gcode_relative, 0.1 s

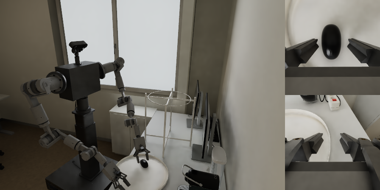R 689 -272 64, 76 5 -65, 6 -100 0, 45. L 638 54 30, 39 -28 -88, -60 -80 -1, 73. Base. Camera 1276 -1073 1103, -47 82 -34, 87 50 0

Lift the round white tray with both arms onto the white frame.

T1 G91 G1 X0.1 Y-0.3 Z0.2 A0.0 B0.0 C0.0 S44.2
T2 G91 G1 X2.7 Y4.2 Z17.9 A-0.4 B-0.7 C1.9 S74.0
